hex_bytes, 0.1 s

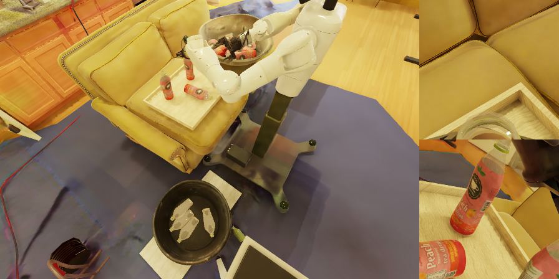R 30 718 1046, -89 29 -36, -46 -43 78, 84. L -160 736 1091, -28 62 74, 93 0 36, 29. Camera 1127, -2 85 52, 100 2 0

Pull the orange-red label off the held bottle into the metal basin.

80080080080080080000C7FC7F27F980E7FB7F8C6B
